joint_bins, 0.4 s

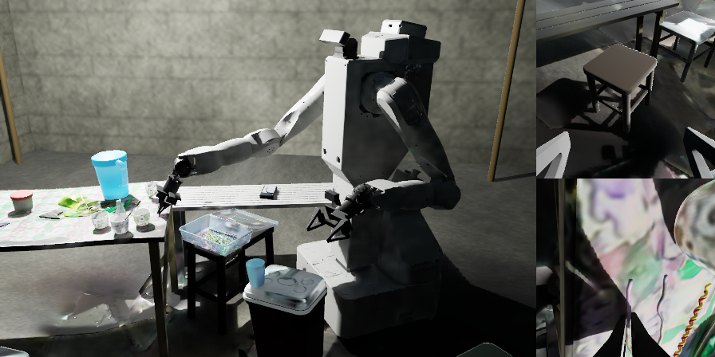R joints -46 -13 39 54 55 -26 59, 831 -116 578, 49 -2 -87, 87 -4 49, 5. L joints -33 8 25 -132 21 35 -3, 395 452 678, 88 27 -38, 30 -96 0, 89. Camera 979 1657 1347, -30 -89 -34, -95 32 0

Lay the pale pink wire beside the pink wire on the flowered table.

128 128 128 128 128 128 128 3 128 128 128 128 128 128 128 252
